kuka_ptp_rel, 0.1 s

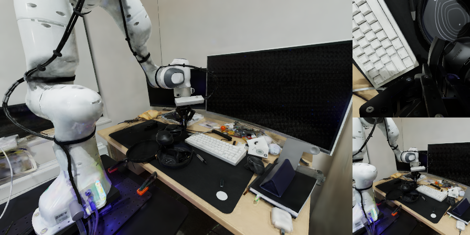R joints 10 5 -20 -140 2 147 -63, 485 -90 128, 2 -1 -100, -77 64 -2, 11. Camera -133 -500 444, 75 56 -34, 59 -81 -4

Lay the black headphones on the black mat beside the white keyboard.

PTP_REL {A1 0.31, A2 0.57, A3 0.45, A4 0.77, A5 0.15, A6 -0.21, A7 0.63}
GRIP(0.0)
